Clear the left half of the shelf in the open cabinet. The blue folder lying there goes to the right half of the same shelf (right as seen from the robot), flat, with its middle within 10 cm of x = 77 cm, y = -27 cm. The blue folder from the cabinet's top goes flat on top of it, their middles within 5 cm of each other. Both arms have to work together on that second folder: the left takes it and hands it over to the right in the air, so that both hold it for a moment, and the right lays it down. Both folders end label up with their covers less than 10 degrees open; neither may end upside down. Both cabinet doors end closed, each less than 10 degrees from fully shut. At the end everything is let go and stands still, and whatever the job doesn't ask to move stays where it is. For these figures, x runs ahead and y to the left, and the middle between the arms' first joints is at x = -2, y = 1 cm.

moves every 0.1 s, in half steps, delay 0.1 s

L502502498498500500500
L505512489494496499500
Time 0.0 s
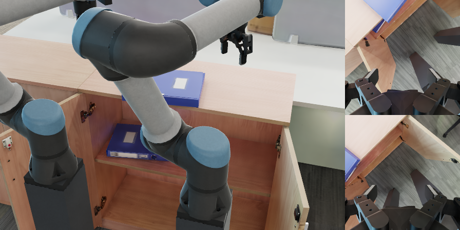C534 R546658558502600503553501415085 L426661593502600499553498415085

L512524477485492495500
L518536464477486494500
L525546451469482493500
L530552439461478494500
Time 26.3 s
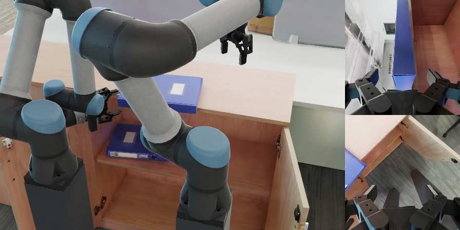C534 R546658558502600503553501415085 L446732617584501554499600500085

L509502505
L509502505
L506502503
L506502503
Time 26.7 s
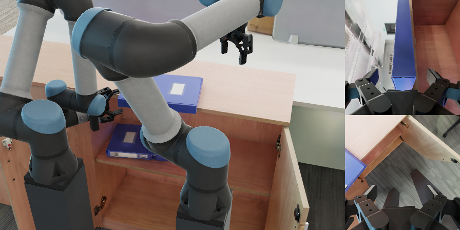C534 R546658558502600503553501415085 L448732618584500554500600500085

L504502504
L504502504
L504502502
L504502502
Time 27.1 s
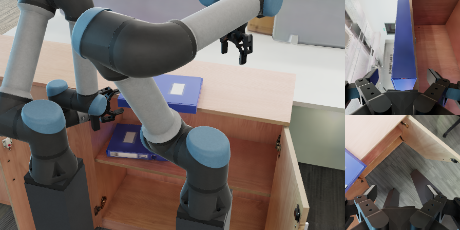C534 R546658558502600503553501415085 L449732619584500554500600500085

L504502502
L504502504
L506502503
L506502503
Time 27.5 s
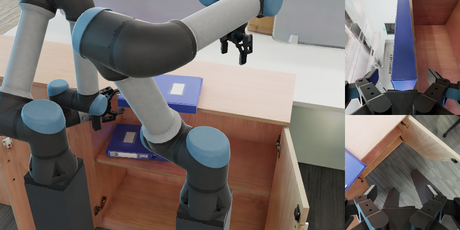C534 R546658558502600503553501415085 L449732619584500554500600500085

L506502501
L504502502
L504502502
L502502502
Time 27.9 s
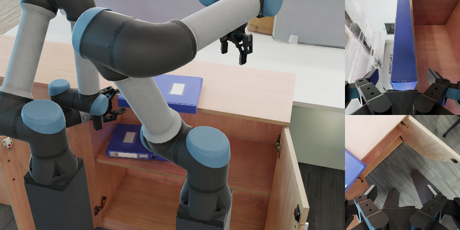C534 R546658558502600503553501415085 L450732620584500554500600500085

L502502502500500500460
L502502500500500500460
L500502500500500500460
L500502500498500500460
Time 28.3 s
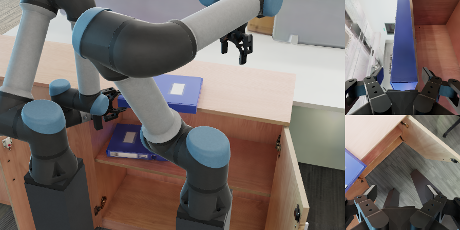C534 R546658558502600503553501415085 L451732620584500554500600500060

L500502500498500500460
L500500498500500500460
L500500500500500500466
L500500500500500500465
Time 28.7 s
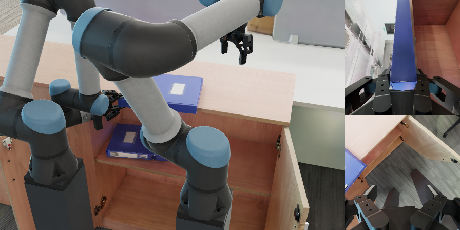C534 R546658558502600503553501415085 L451733620584500554500600500035

L500500500500500500466
L500498500500500500466
hold
hold
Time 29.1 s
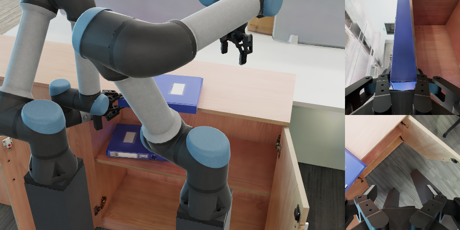C534 R546658558502600503553501415085 L450733620584501554500600499035

hold
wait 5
L500488500
L500476500
L500468502
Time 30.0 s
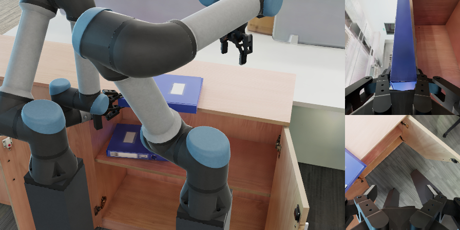C534 R546658558502600503553501415085 L451731620584500554500600500035

L500468502
L500478500
L500478502500498500490
L501476506500496500490
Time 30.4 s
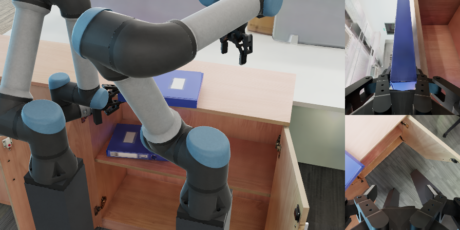C534 R546658558502600503553501415085 L451726620584500554500600500035

L501476508
L501476512500494500490
L501478514500492500490
L504472518500492500490
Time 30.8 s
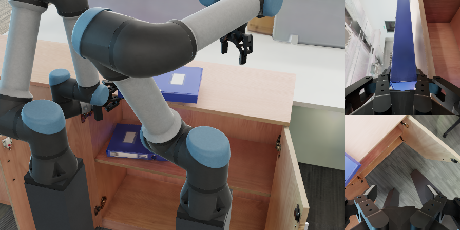C534 R546658558502600503553501415085 L451722622583500556500600500035

L504474518500492500490
L504472518500492500490
L502472518500492500490
L502472518500494500490
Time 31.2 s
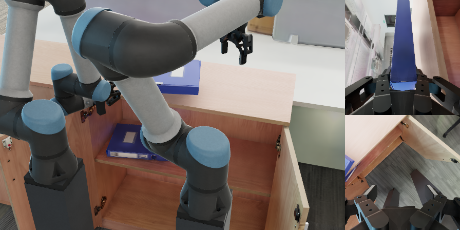C534 R546658558502600503553501415085 L451717626580500561500600500035

L504478516500494500490
L504478516500494500490
L504476518500494500490
L504472518500494500490
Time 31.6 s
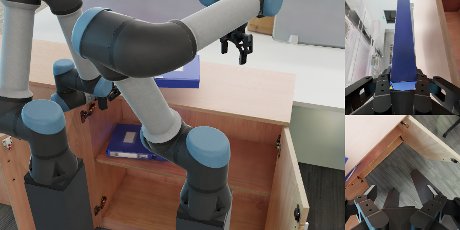C534 R546658558502600503553501415085 L452713628577500564500600500035

L503482512
L503492506
hold
hold
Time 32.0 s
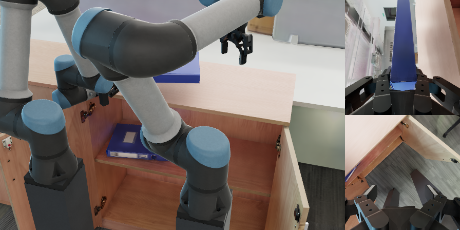C534 R546658558502600503553501415085 L452710630576500565500600500035

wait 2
R502504504
R505514514500496500500
R511528529500494500500
R515546545500490498500
R518564556498486498500
R517582567498482498500
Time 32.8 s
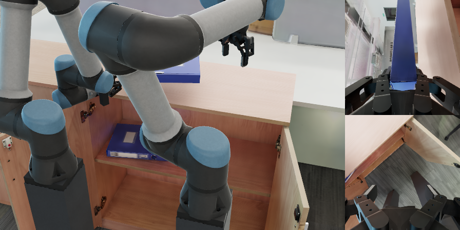C534 R548663564503600504556501417085 L452710630576500565500600500035

R514598575498480500500
R506614580498478498500
R498630581498476498500
R488644576498474496500
